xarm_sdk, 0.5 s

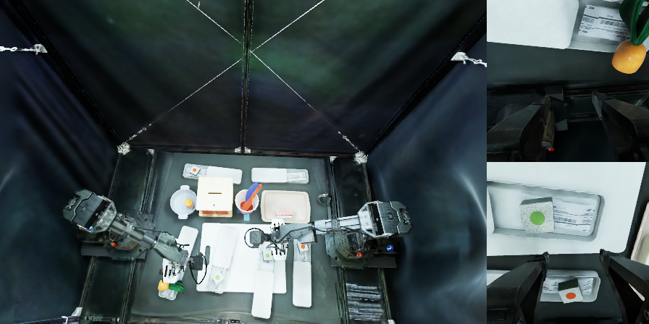R -22 -151 87, 0 5 -100, 100 4 0, 52. L -109 281 103, 1 42 -91, -100 2 0, 45. Camera -212 -6 1234, 43 0 -90, 3 -100 2
right.set_servo_cartesian([-22.0, -151.2, 86.5, 179.9, -3.1, 92.3])
right.set_gripper_position(705)
left.set_servo_cartesian([-109.3, 280.6, 103.5, 179.8, 24.9, -91.5])
left.set_gripper_position(615)

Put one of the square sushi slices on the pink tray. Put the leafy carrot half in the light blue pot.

right.set_servo_cartesian([-48.8, -133.1, 91.6, 179.9, -1.3, 92.1])
right.set_gripper_position(717)
left.set_servo_cartesian([-164.8, 279.7, 102.7, 179.9, 33.6, -91.3])
left.set_gripper_position(612)
